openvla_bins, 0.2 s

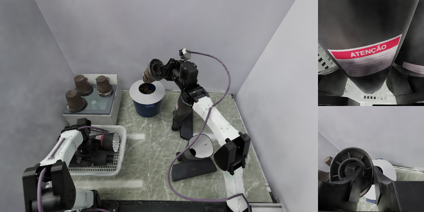R 26 -189 776, -41 -71 57, 83 -3 55, 24. L -331 266 794, -22 65 73, 11 -73 68, 82. Camera 867, 2 -63 -78

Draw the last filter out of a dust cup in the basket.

128 128 128 128 128 128 0 128 132 134 129 129 128 120
